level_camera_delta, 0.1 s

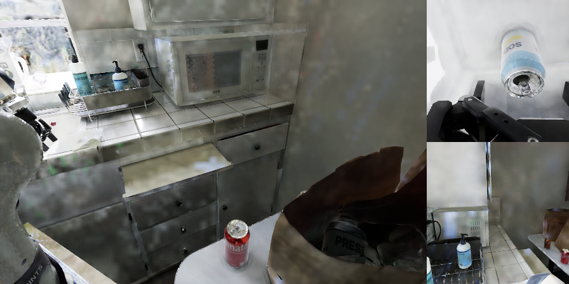R -677 417 739, 37 92 8, -31 5 95, 88. Camera 576, -2 50 87, 100 3 0

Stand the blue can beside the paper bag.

R502502506504500500499
